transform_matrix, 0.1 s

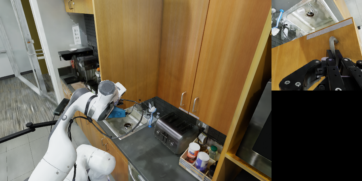R 203 106 561, 40 59 -70, -80 59 4, 10. Camera -208 -630 1096, 55 69 -46, 78 -62 0
matrix: -0.437 -0.805 0.401 0.203 -0.545 0.592 0.594 0.106 -0.715 0.041 -0.697 0.561; gripper: 0.010

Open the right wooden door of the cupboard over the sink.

matrix: -0.413 -0.814 0.407 0.209 -0.575 0.580 0.577 0.080 -0.706 0.004 -0.708 0.562; gripper: 0.000
